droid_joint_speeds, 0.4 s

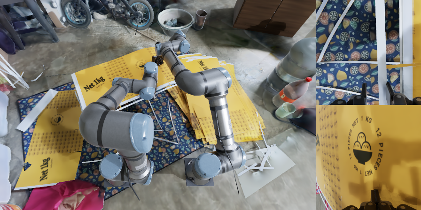R joints -73 -144 -48 -93 138 -20, 726 45 273, -38 66 -64, 32 -56 -77, 1. L joints -98 -97 -116 -53 92 -123, 474 50 251, 7 3 -100, 91 42 7, 30. Camera -151 12 1208, 50 -1 -86, -1 -100 0

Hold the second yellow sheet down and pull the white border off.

[0.00, 0.00, -0.01, 0.00, -0.01, 0.00, 0.99, 0.00, 0.00, -0.01, 0.01, 0.00, 0.00, 1.00]
